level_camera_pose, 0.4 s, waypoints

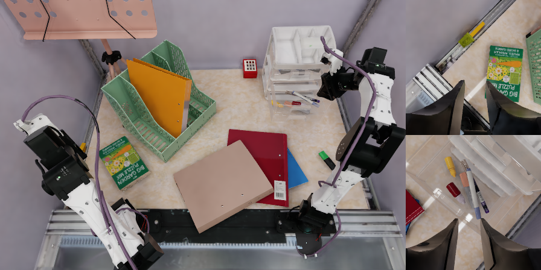R 412 735 603, -44 66 60, 76 -8 64, 34. L -424 650 313, -57 58 59, 72 0 70, 30. Camera 937, -4 87 50, 100 4 0
R603684401456566560576492564034 L394662328443558559572500570030

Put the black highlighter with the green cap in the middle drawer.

R610706366469568567585488551048
